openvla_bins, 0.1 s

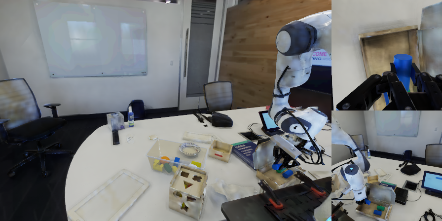R 609 299 872, -18 85 49, -28 -52 81, 29. Camera 679, 2 -93 -36

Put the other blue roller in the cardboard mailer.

128 133 130 128 128 128 0
